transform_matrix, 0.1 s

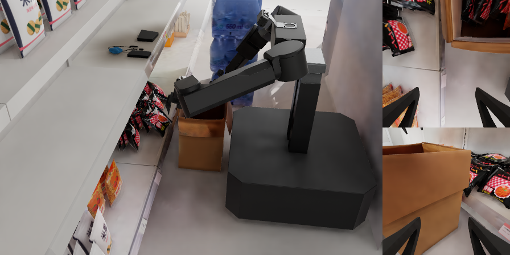R 323 -393 254, 57 81 -17, 82 -57 -1, 64. L 438 28 377, 22 -12 -97, -98 -3 -21, 75. Camera 155 1563 1371, 12 -82 -56, -99 -14 0
right matrix: 0.103 0.819 0.565 0.323 0.132 -0.574 0.808 -0.393 0.986 -0.008 -0.167 0.254; gripper: 0.064
left matrix: 0.002 -0.976 0.217 0.438 -0.992 -0.030 -0.122 0.028 0.126 -0.215 -0.968 0.377; gripper: 0.075

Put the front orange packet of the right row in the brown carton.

right matrix: 0.101 0.819 0.565 0.323 0.132 -0.574 0.808 -0.393 0.986 -0.007 -0.167 0.254; gripper: 0.065
left matrix: 0.010 -0.971 0.240 0.448 -0.994 -0.037 -0.107 0.056 0.113 -0.237 -0.965 0.377
